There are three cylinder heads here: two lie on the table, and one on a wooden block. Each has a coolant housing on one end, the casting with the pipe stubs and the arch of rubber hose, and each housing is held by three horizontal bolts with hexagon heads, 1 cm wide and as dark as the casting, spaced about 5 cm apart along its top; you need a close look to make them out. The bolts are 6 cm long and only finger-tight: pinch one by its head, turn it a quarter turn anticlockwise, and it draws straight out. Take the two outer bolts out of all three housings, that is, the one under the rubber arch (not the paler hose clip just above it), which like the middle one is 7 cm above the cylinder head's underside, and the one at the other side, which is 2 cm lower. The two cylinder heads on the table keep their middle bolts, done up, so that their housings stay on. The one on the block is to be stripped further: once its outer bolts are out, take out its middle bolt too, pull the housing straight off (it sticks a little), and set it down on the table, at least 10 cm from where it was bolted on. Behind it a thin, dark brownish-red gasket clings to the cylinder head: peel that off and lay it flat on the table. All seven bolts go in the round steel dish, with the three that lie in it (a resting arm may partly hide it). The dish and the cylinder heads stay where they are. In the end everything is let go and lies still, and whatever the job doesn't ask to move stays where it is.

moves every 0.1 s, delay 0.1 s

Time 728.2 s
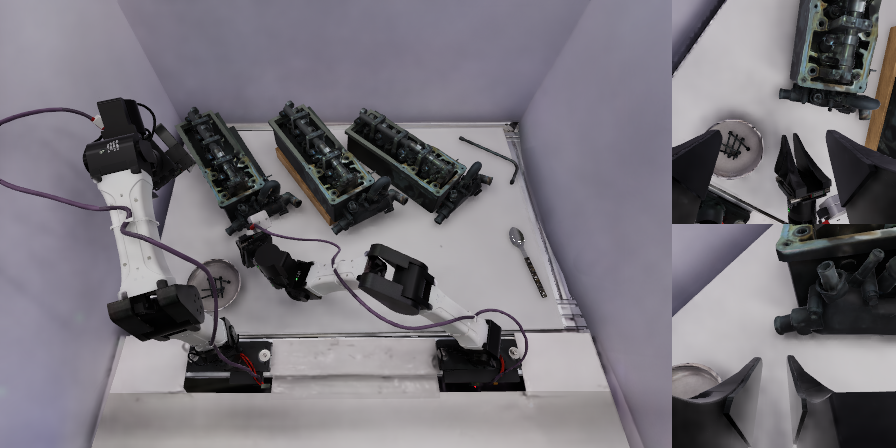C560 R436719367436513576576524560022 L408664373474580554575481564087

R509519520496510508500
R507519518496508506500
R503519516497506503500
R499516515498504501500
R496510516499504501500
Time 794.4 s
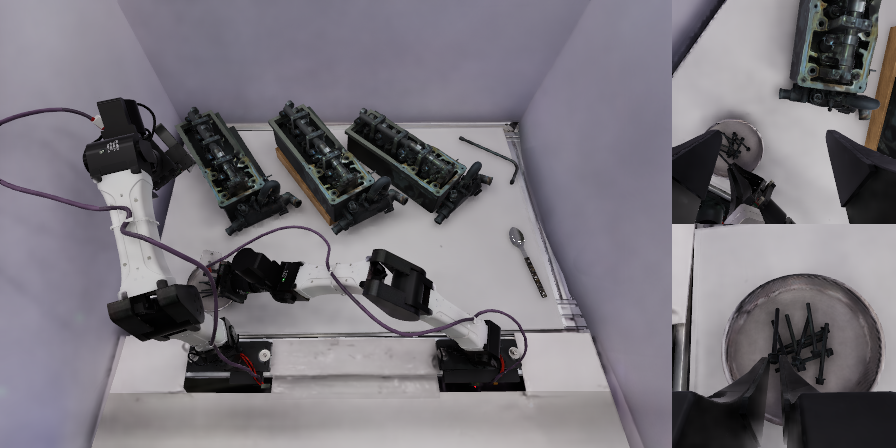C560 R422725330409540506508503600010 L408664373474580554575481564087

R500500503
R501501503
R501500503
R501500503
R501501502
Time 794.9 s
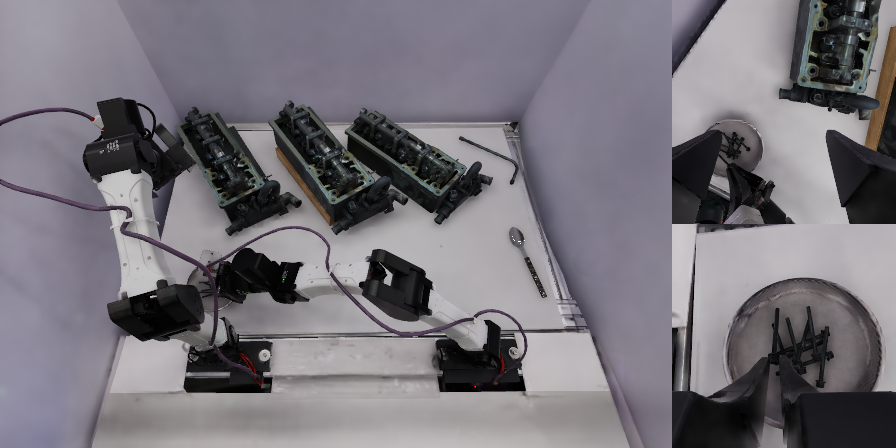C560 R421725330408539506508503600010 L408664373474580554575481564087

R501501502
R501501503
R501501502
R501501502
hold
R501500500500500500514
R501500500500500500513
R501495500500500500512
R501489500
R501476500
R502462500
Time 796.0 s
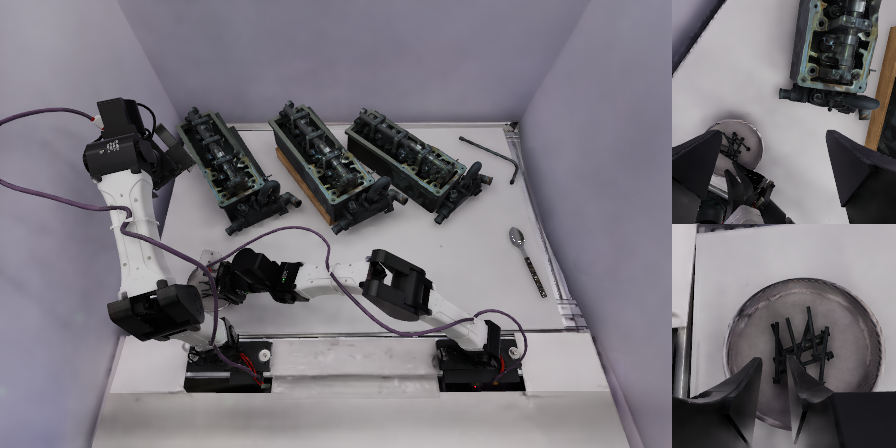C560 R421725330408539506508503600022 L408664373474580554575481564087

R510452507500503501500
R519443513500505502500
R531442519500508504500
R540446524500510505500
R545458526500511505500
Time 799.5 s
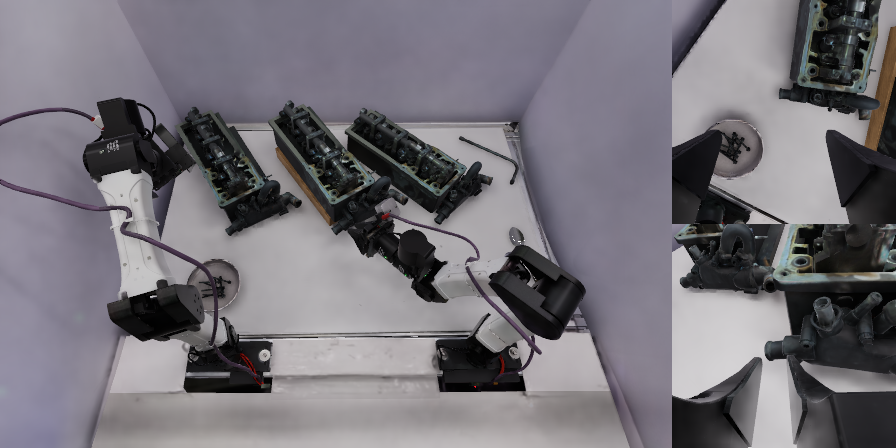C560 R511706368433509574574513566022 L408664373474580554575481564087

R534499506502507505500
R535501506502507504500
R531502506501506504500
R523501505502504504500
R518501503502503503500
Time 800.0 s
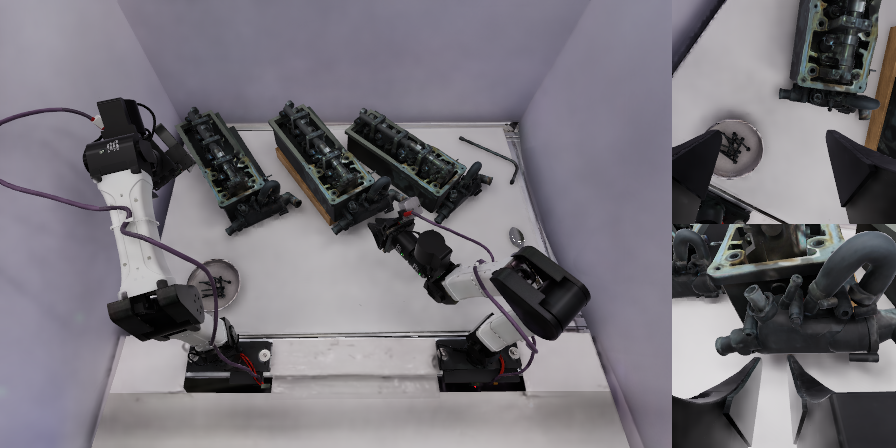C560 R524707373442507581581516556022 L408664373474580554575481564087

R512502500
R504505500
R499506501
R496508502
R496505503
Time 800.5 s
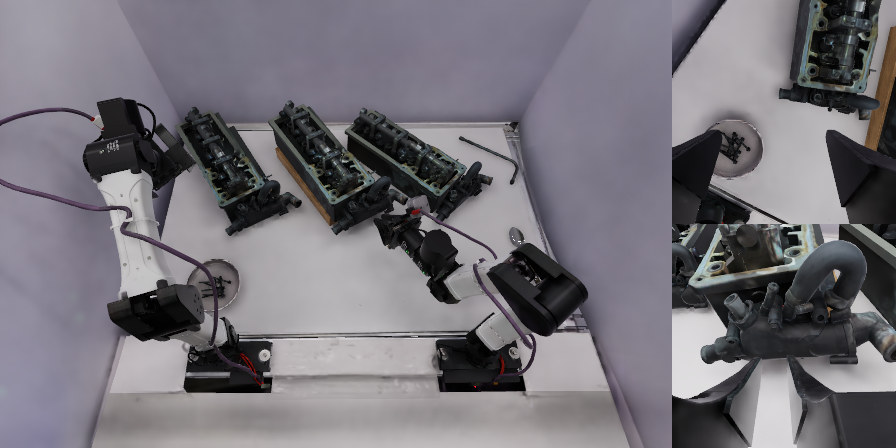C560 R527707375445504583583517554022 L408664373474580554575481564087

R494499505
R493494507
R494493506
R494495505
R495496504
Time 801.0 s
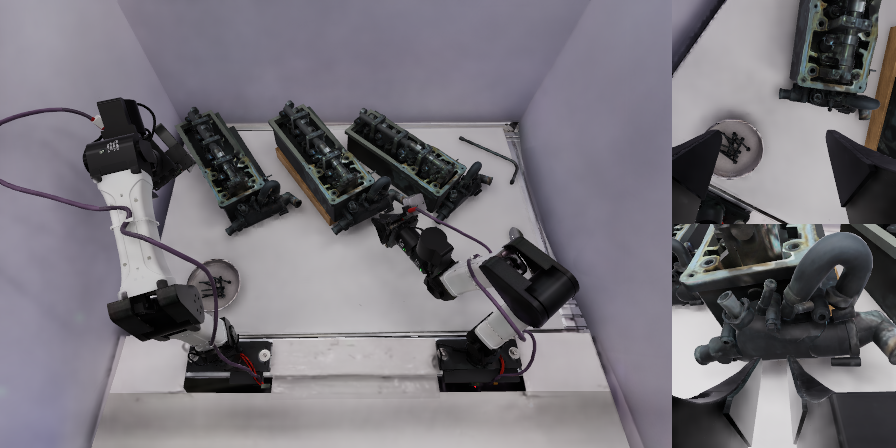C560 R526709377445506583583516554022 L408664373474580554575481564087

R496496503
R497496501
R497496500
R497497500
R497497500
R498497500
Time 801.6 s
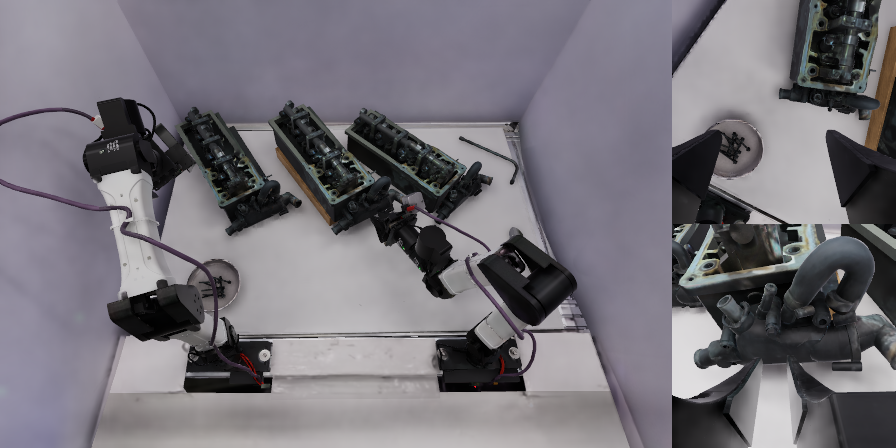C560 R525709378445505583583517554022 L408664373474580554575481564087

R499498500
hold
hold
hold
hold
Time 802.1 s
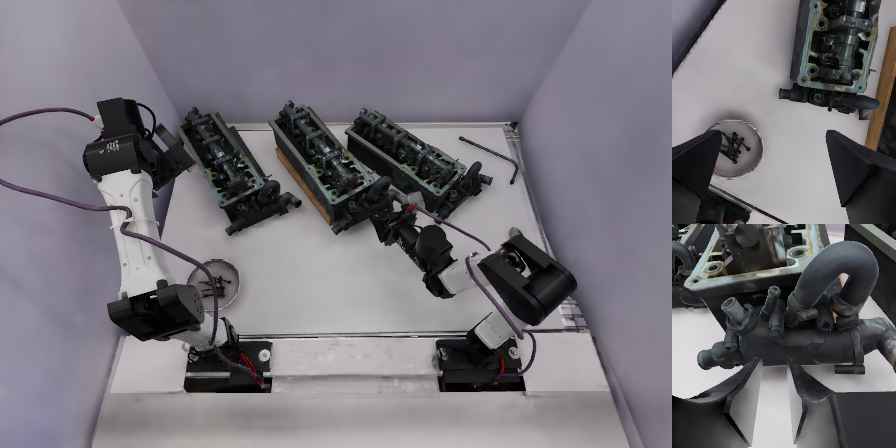C560 R525708378444504583582517555022 L408664373474580554575481564087

hold
R499498502
R497496504
R495496506
R495498507
R496503506
R497508505497500498500
R498512503496500497500
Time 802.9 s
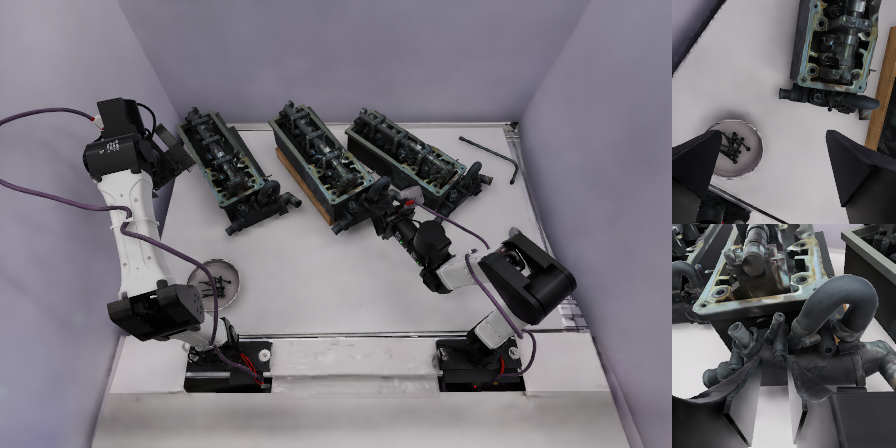C560 R523703381444500583581517556022 L408664373474580554575481564087

R498512503496500497500
R498511502497500498500
R498509502497500498500
R499510502497500498500
R499507502
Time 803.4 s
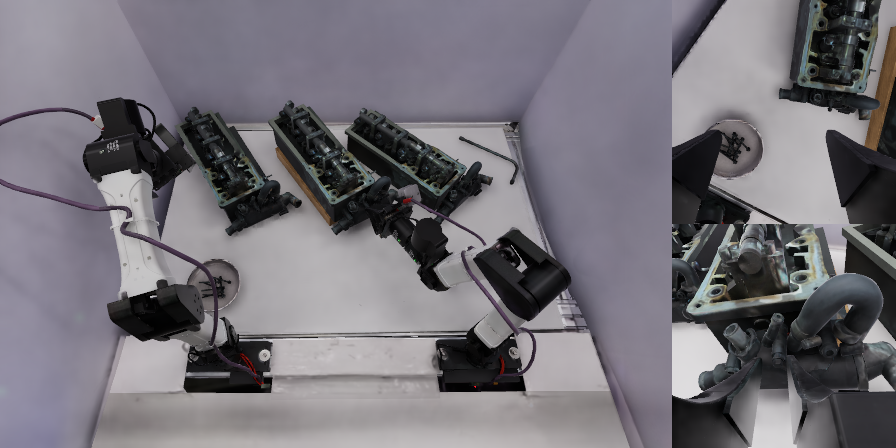C560 R522705382444501583582517555022 L408664373474580554575481564087

R498507502
R499508501498500498500
R499507501
R499506501
R499505500
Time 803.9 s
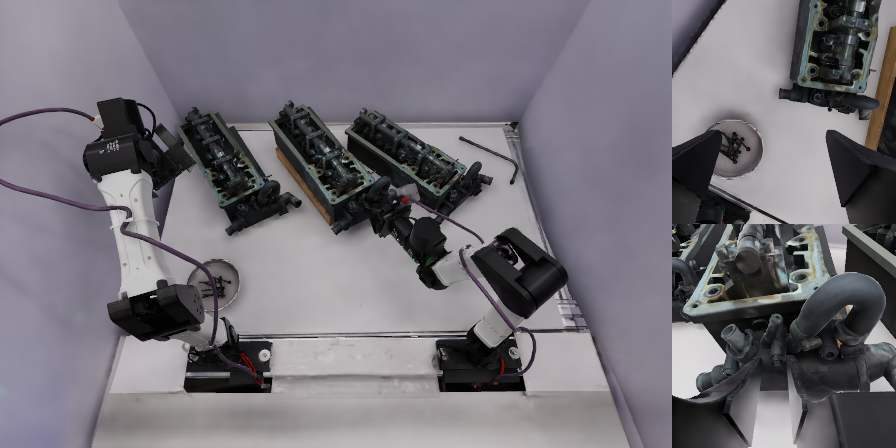C560 R521706383444502583582517555022 L408664373474580554575481564087

R500505500
R500505499
R500505499
R500505499
R500505499
R500504499
R500504500
R501503500
R501502500
hold
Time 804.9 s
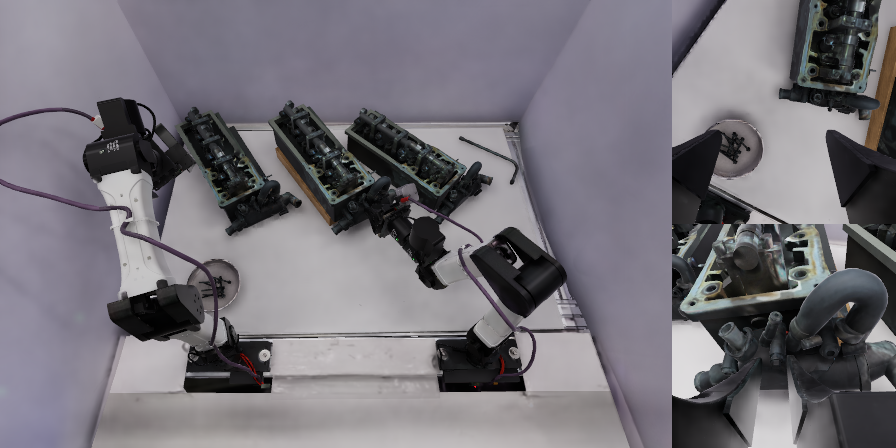C560 R521707383444503583582517555022 L408664373474580554575481564087

hold
hold
hold
hold
R500500500500500500478
R500501500500500500478
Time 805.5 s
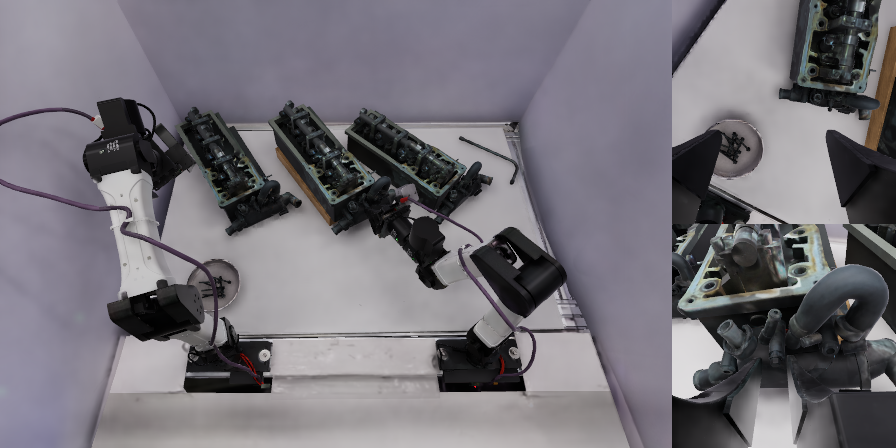C560 R521707383444504583582517555018 L408664373474580554575481564087

R500501500500500500486
R499501500500500500491
R499501500501500498491
R499500500502500497491
R500501500506500491491
R499501500509500486491
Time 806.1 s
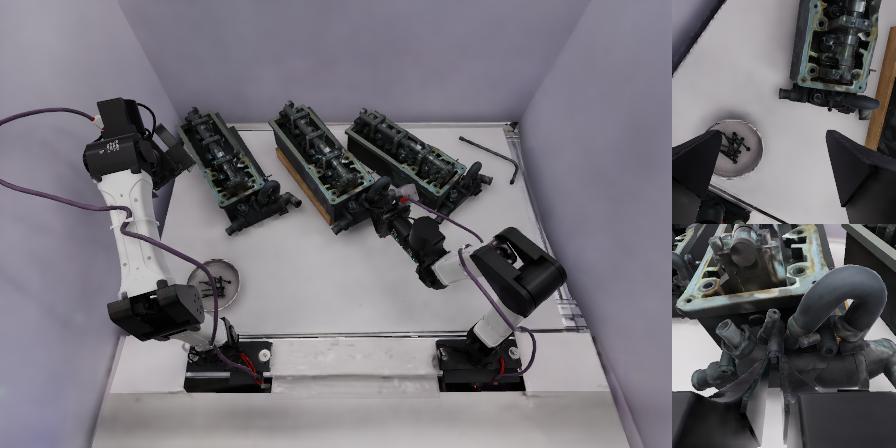C560 R521707383444504583582516555010 L408664373474580554575481564087

R499501499513500481491
R498501499515500477491
R498501499517500475491
R498501499518500474491
R498501499518500474491
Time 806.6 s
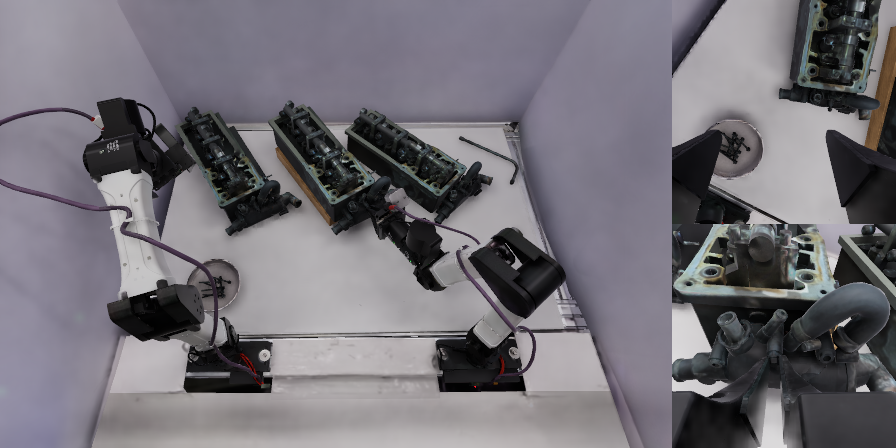C560 R521707383443504582582490557010 L408664373474580554575481564087

R498501499518500474491
R498502498518500474491
R498502498518500474491
R498502498518500474491
R499502499518500474491
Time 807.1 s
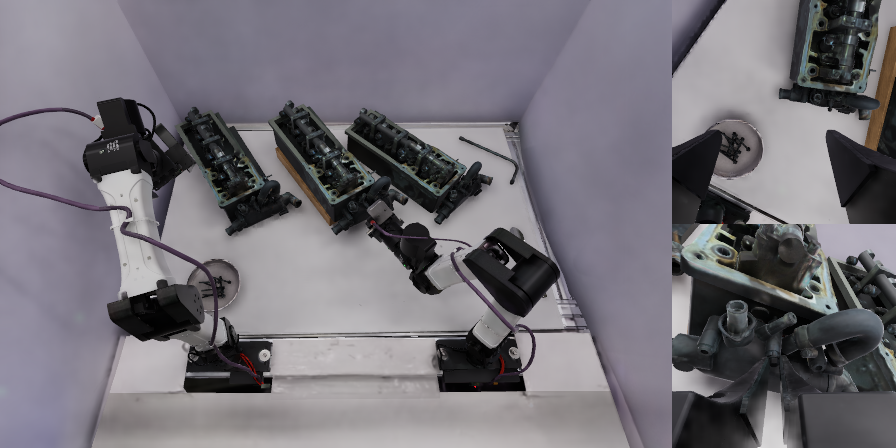C560 R520708383444504583573455552010 L408664373474580554575481564087

R499502499518500474491
R499503499517500474491
R499503499517500474491
R499503499518500474491
R500503499518500474491
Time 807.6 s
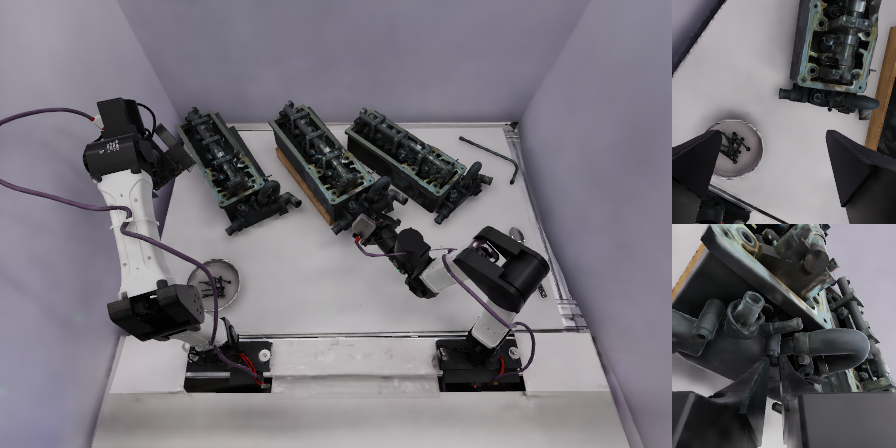C560 R520709382444504583554426540010 L408664373474580554575481564087

R500503499518499474491
R500503499517499474491
R500503499517499474491
R499503499515499478491
R500503499512499482491
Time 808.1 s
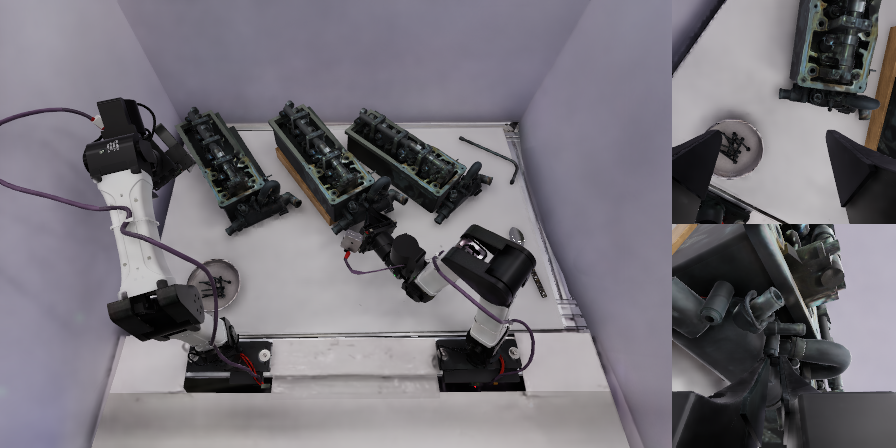C560 R519709382445504583528407524010 L408664373474580554575481564087

R500502499508499488491
R499502499505498493491
R499502499503498496491
hold
R498501499
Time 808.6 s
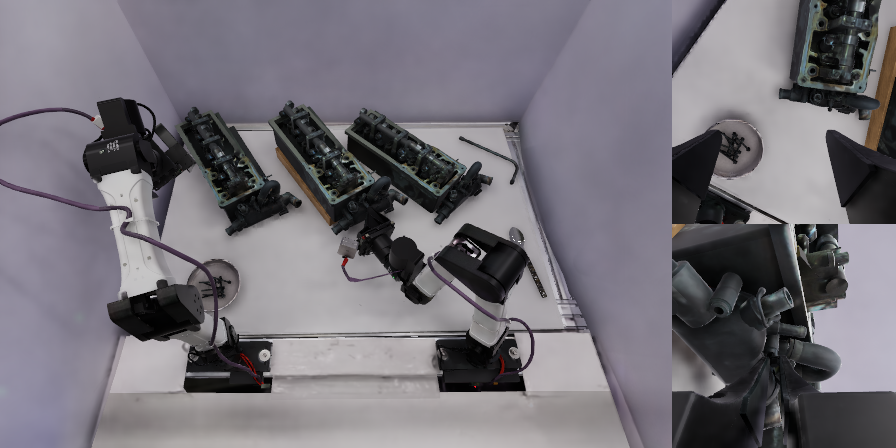C560 R519710382445504584516403516010 L408664373474580554575481564087

R498501499
R498501499
R498501499
R498501499
R498501499
R498501499
R498501499
R498501499
R500500496
R501498494
R505498488
R509497483
R514497479497499505491
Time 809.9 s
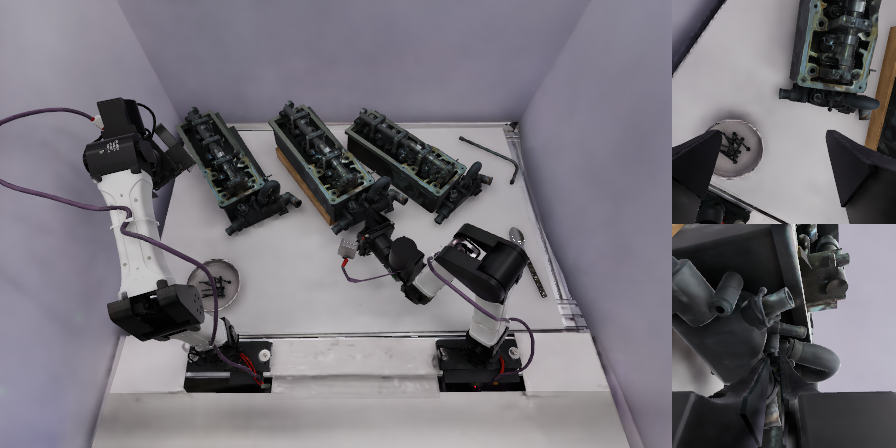C560 R520710381445505583515402515010 L408664373474580554575481564087

R516496477494500509491
R515495477491500515491
R514495477488501519491
R514497478486501521491
R514499478485501522491
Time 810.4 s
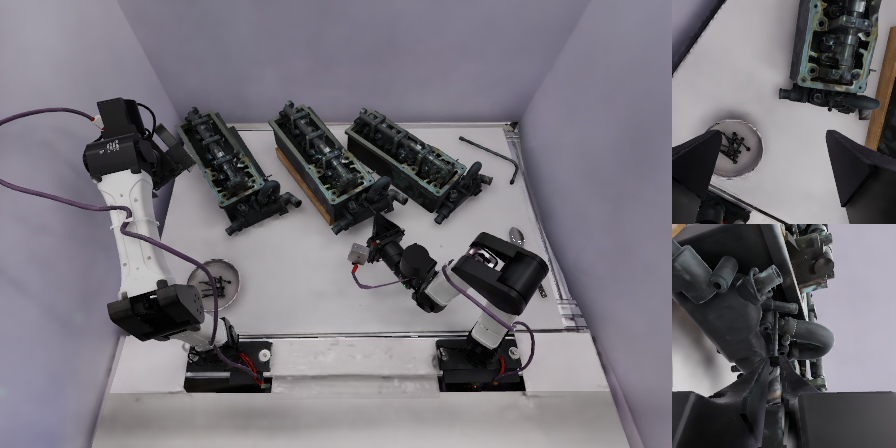C560 R524708375444504583524405521010 L408664373474580554575481564087

R514502478485501520491
R514504478486501518491
R505507475488499512491
R497510472489497508491
R485515468489495505491
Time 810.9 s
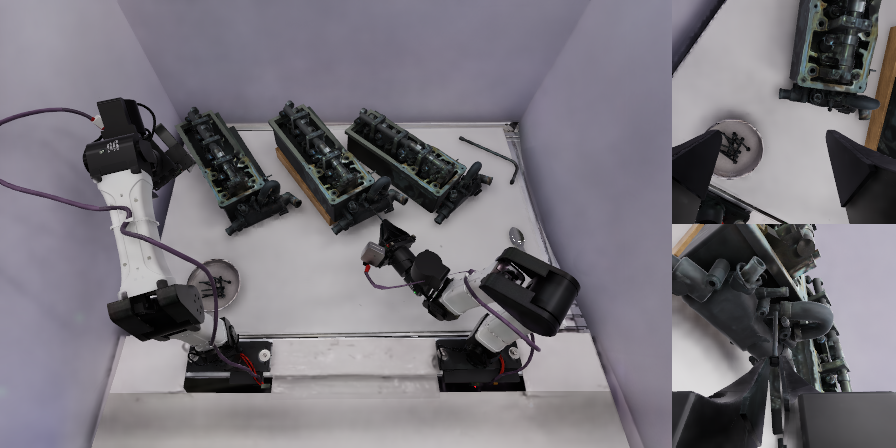C560 R527705368443503582542415532010 L408664373474580554575481564087

R478519465487493503491
R474521466486493503491
R471520468486493502491
R473515474487494503491
R467511479488494504491
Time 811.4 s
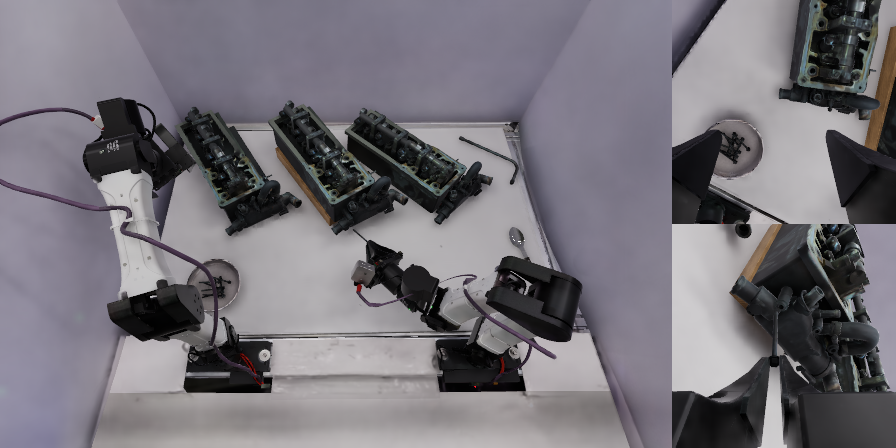C560 R517711356433512574538420547010 L408664373474580554575481564087

R463511482487493504491
R459513481486492504491
R467511484487494503491
R465509487487493503491
R462508490487492503491
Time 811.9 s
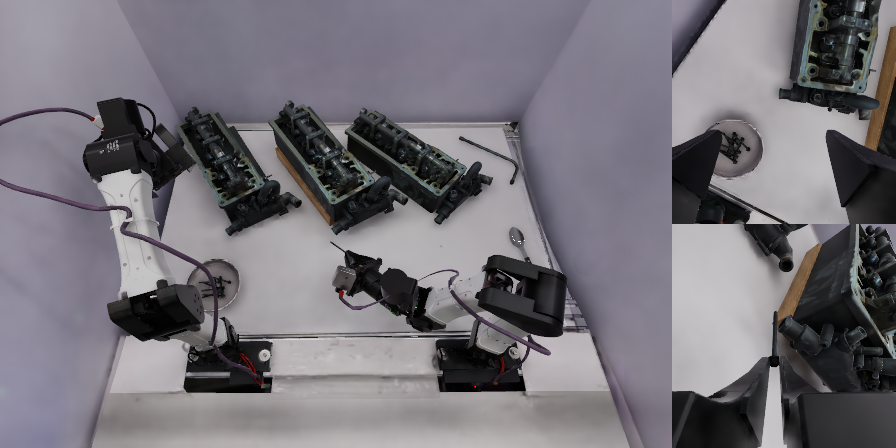C560 R504713350427518566536428559010 L408664373474580554575481564087

R454508491486491503491
R461508490488492502491
R460508490488491502491
R459507492487491501491
R453506494486491502491
